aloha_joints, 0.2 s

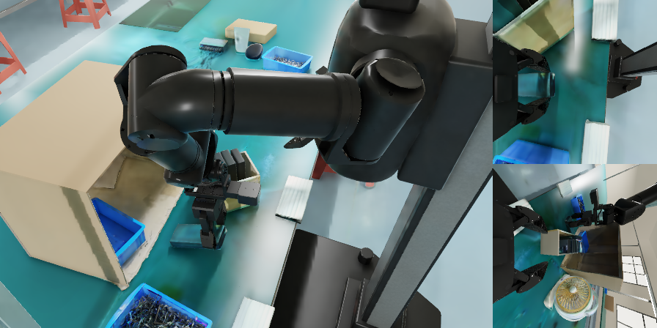R joints -19 -85 92 -132 -30 -21 -25, 237 -124 164, 64 65 -42, 71 -70 1, 74. L joints 72 147 26 -114 -11 -3 -35, 295 191 47, -11 0 -99, -14 99 1, 64. Camera 7 705 872, 27 -67 -69, -93 -38 0
[1.260, 2.570, 0.454, -1.982, -0.195, -0.053, -0.614, 0.69, -0.335, -1.481, 1.611, -2.306, -0.519, -0.363, -0.441, 0.80]

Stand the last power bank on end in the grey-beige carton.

[1.271, 2.551, 0.510, -1.927, -0.030, -0.094, -0.643, 0.47, -0.335, -1.481, 1.611, -2.306, -0.519, -0.363, -0.441, 0.81]
